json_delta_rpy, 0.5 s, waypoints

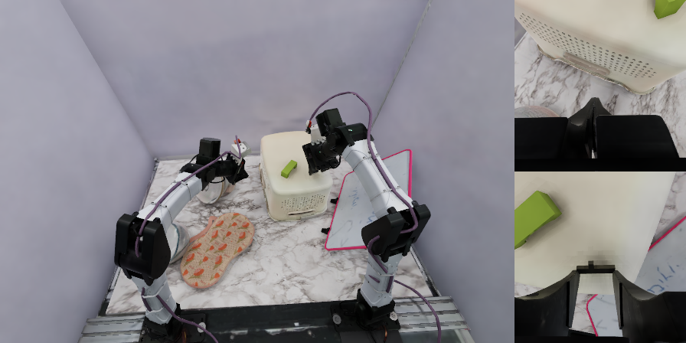R 428 -209 238, 48 12 -87, 28 -96 2, 43. L 460 51 198, 42 -76 -49, -87 -49 2, 0. Camera -66 15 822, 65 -1 -76, -5 -100 -3

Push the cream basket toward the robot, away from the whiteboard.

{"right": {"position": {"x": 24.4, "y": 2.5, "z": -26.7}, "rotation": {"roll": 0.5, "pitch": 3.4, "yaw": -2.2}, "grip": 0.00}}
